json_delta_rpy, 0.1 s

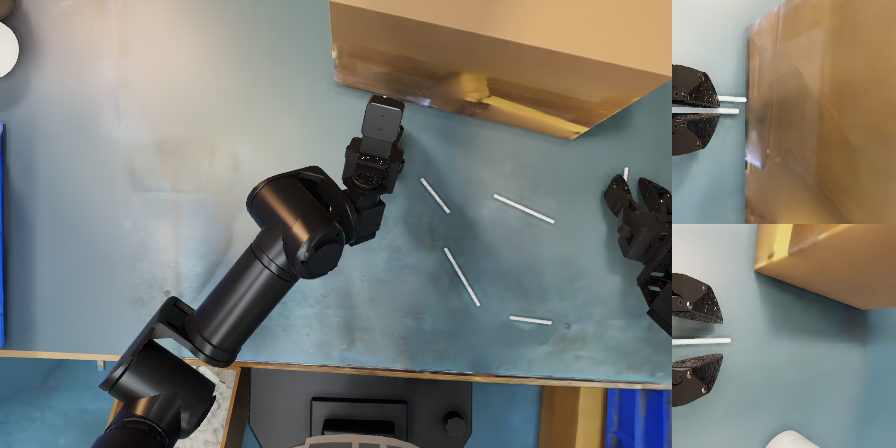R 420 -431 29, 69 -11 -72, -15 -99 1, 31. L 518 -39 18, 66 -17 -73, -25 -97 1, 4. Camera 298 -3 871, 5 5 -100, 2 -100 -5

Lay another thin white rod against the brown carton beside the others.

{"right": {"position": {"x": 0.3, "y": 0.1, "z": 0.2}, "grip": 0.35}, "left": {"position": {"x": 0.9, "y": 2.0, "z": -0.4}, "rotation": {"roll": 0.4, "pitch": -0.2, "yaw": 0.0}, "grip": 0.00}}
